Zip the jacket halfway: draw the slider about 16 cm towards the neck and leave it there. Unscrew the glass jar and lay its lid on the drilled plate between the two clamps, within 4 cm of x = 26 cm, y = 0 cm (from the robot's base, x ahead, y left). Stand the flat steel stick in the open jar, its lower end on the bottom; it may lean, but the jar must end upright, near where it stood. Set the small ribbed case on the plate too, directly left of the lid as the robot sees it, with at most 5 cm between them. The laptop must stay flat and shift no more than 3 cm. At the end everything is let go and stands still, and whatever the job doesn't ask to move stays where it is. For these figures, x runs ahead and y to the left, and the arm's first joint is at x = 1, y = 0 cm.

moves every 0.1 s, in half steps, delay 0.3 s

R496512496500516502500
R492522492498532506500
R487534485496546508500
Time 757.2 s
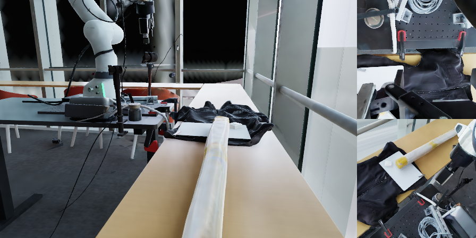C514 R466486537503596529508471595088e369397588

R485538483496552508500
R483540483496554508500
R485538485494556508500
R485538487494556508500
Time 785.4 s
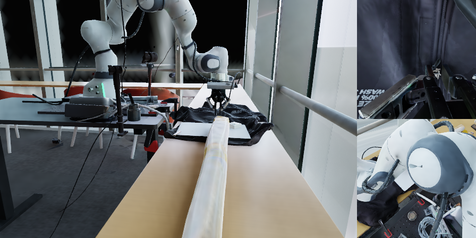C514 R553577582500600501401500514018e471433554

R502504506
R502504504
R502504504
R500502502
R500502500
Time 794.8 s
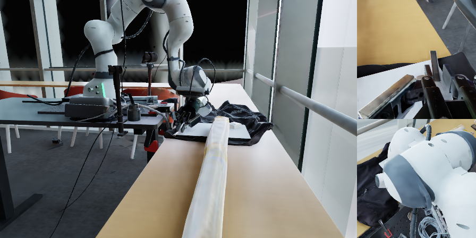C514 R500575498462548421410500543021e476434564

R500514502506502498483
R500512502504500498491
R500512504504500498491
R500512504504500498491
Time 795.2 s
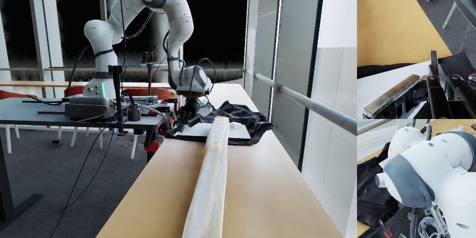C514 R500575498462548421410500543010e476434563

R500512504
R500512504
R500512504
R500512504
R500512504
R500512504
R500512504
R500512504
R500512504
R500512504
R500512504
R500512504
R500486508502506494491
R501460512503510490491
R495434516501522482491
R485412519499530478491
R475408523496538474491
R464414526496540470491
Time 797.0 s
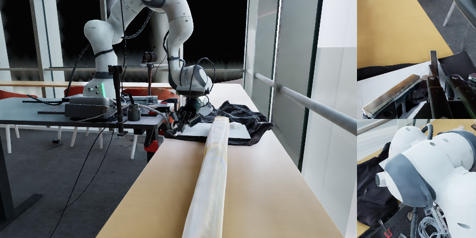C514 R501574498462550422411503545010e475433563

R454424527494544470491
R448432527494544470491
R448438529494544470491
R450440529494544468491
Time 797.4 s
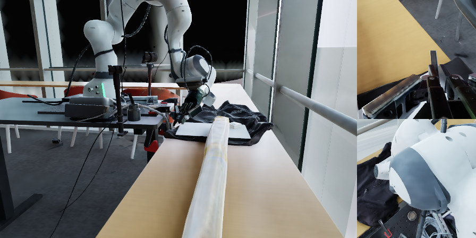C514 R501565498457554428421516559010e470426563

R450442529496544468491
R450442529496544468491
R448442531496544468491
R446442531494544468491
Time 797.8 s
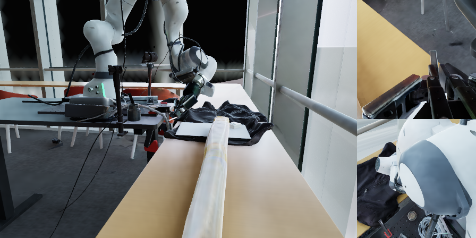C514 R496558500452559435439530573010e465419563

R444444533494544468491
R442446533494544468491
R442450533496544468491
R442454533496544468491
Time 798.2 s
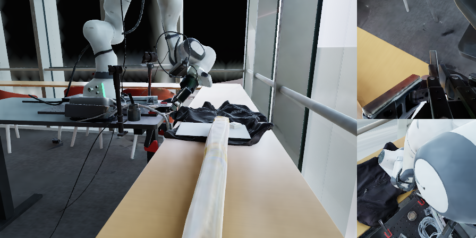C514 R492553501449565444462541583010e459412563

R444456533496544468491
R444460533494544468491
R446462535494544468491
R446464535496544468491
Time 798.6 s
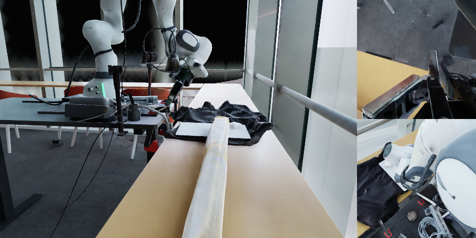C514 R487548503450572452488549586010e451406564

R444466537496544468491
R444466537496544468491
R442466537496544468491
R442468539496544468491
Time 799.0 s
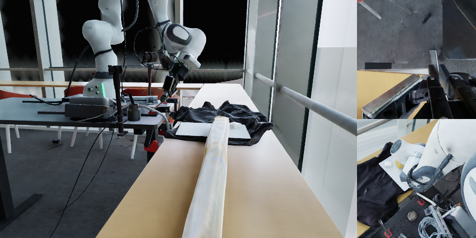C514 R482544505454579460515552584010e444401565

R442470539496544468491
R442470541496544468491
R444472541496544468491
R444472541496544466491
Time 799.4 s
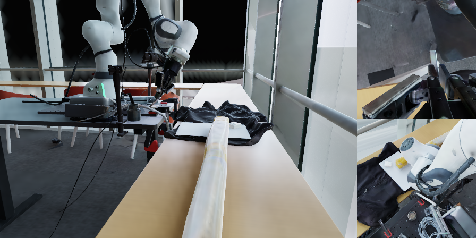C514 R476542507460585466541550576010e435396567

R444472541496544466491
R444474541496544466491
R443474543496544468491
R443476543496542468491
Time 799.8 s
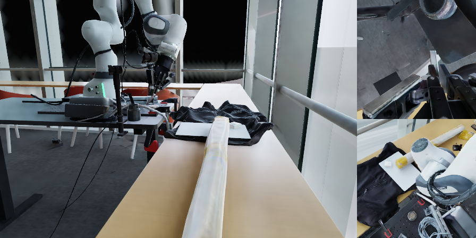C514 R471539509468590471564544563010e426392570

R446480541494542468491
R446482539494542468491
R446488537496534474491
R448492535497524480491
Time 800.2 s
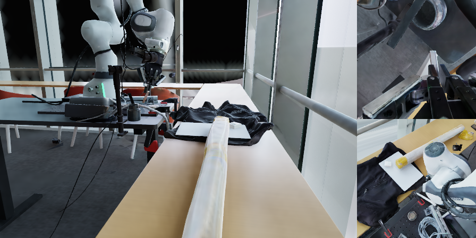C514 R465537511477594474583533546010e416390574

R452494533497518486491
R458496530497512490491
R462498528498510492491
R465498524498508494491
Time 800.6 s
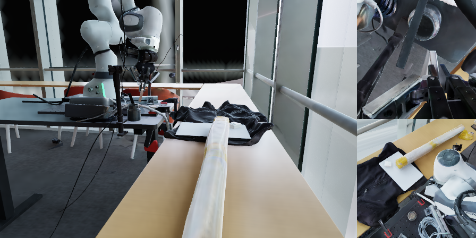C514 R459536514486596475593521530010e407388579

R467498522498508494491
R467500522498508494491
R471500520498506496491
R477498519
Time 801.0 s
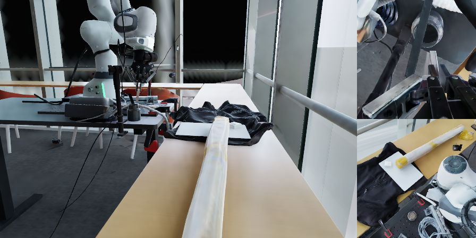C514 R456536516489596475596517524010e403388581

R483498517
R485498515
R485498515
R485500515
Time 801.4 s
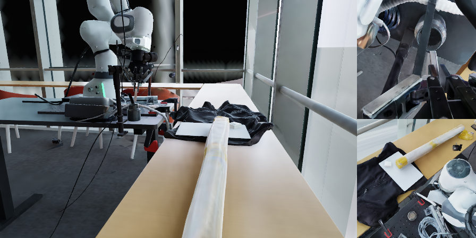C514 R453536517490596474597515521010e401388583

R487498511
R490498507
R494498504
R496498500
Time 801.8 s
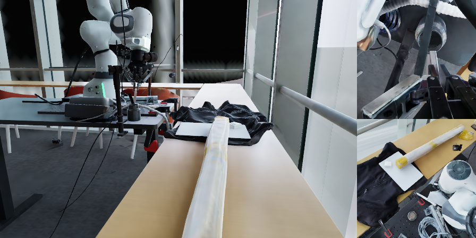C514 R453536518491596474597515521010e400388584

hold
R496500498
hold
hold
